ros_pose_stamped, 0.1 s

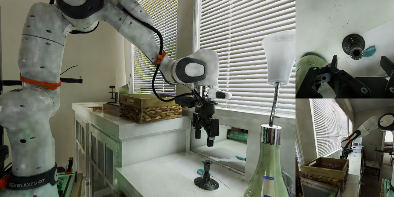R 575 -16 172, 1 0 -100, 6 100 1, 88. Camera 204 -581 380, 25 97 -7, 97 -25 2
pose: {position: {x: 0.5754, y: -0.0164, z: 0.1717}, orientation: {x: 0.029, y: 1.000, z: 0.002, w: 0.004}}
gripper: {position: 0.0878}

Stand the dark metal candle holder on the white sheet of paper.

pose: {position: {x: 0.5712, y: -0.0168, z: 0.1688}, orientation: {x: 0.026, y: 1.000, z: 0.002, w: -0.002}}
